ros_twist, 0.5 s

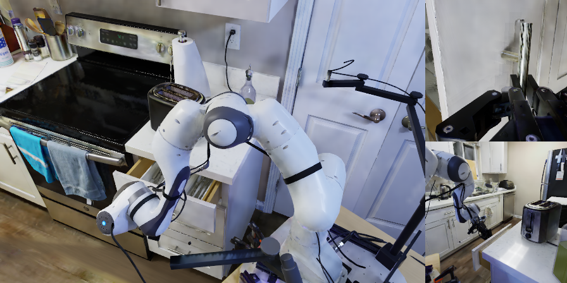R 496 217 -137, 28 -70 -65, -26 60 -76, 13. Camera -222 630 863, 56 -54 -63, -69 -73 1

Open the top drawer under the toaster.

twist: {linear: {x: -0.054, y: 0.131, z: 0.000}, angular: {x: 0.00, y: 0.00, z: 0.00}}
gripper: {position: 0.000}
